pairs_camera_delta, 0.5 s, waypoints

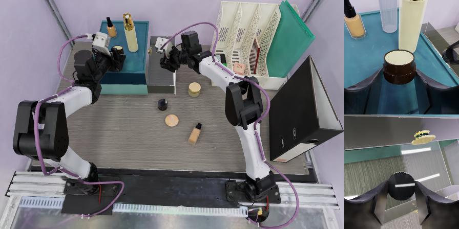R -36 -242 948, -79 -14 59, 26 -96 12, 43. L -221 -247 847, 36 -78 52, 93 30 -19, 45. Camera 834, 1 -48 -88

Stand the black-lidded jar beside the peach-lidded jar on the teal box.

R: position x=-18 y=-5 z=+30 rotation rx=+2.3 ry=+1.4 rz=+2.7 grip=-43 | L: position x=-40 y=-55 z=+25 rotation rx=+1.3 ry=-8.5 rz=-12.7 grip=-45
